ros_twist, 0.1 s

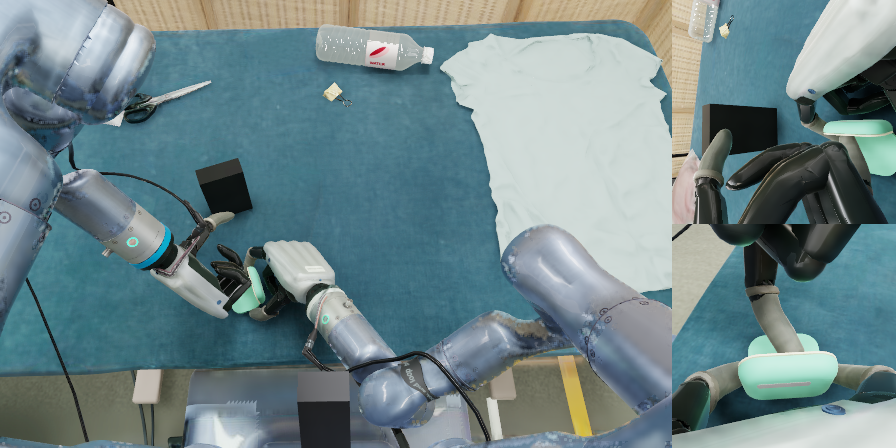R 279 114 12, -18 77 -62, 97 25 2, 52, tips -4 91 127, -13 136 145, -27 84 109, -35 83 78, -49 86 64. L 314 127 91, 76 -16 -63, -65 -21 -73, 93, tips 29 70 138, 40 149 145, 49 71 98, 49 79 70, 60 81 55. Camera 10 0 734, 47 -2 -88, -2 -100 1

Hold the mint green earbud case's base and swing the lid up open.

right_twist: {linear: {x: 0.000, y: 0.000, z: 0.000}, angular: {x: 0.00, y: 0.00, z: 0.00}}
right_gripper: {position: 0.002}
right_thumb: {thumb_x: 0.000, thumb_y: 0.000, thumb_z: 0.000}
right_index: {index_x: 0.000, index_y: 0.000, index_z: 0.000}
right_middle: {middle_x: 0.000, middle_y: 0.000, middle_z: 0.000}
right_ring: {ring_x: 0.000, ring_y: 0.000, ring_z: 0.000}
right_little: {little_x: 0.000, little_y: 0.000, little_z: 0.000}
left_twist: {linear: {x: 0.000, y: 0.003, z: 0.002}, angular: {x: 0.00, y: 0.00, z: 0.00}}
left_gripper: {position: 0.097}
left_thumb: {thumb_x: 0.000, thumb_y: 0.000, thumb_z: 0.000}
left_index: {index_x: 0.000, index_y: 0.000, index_z: 0.000}
left_middle: {middle_x: 0.000, middle_y: 0.000, middle_z: 0.000}
left_ring: {ring_x: 0.000, ring_y: 0.000, ring_z: 0.000}
left_little: {little_x: 0.000, little_y: 0.000, little_z: 0.000}
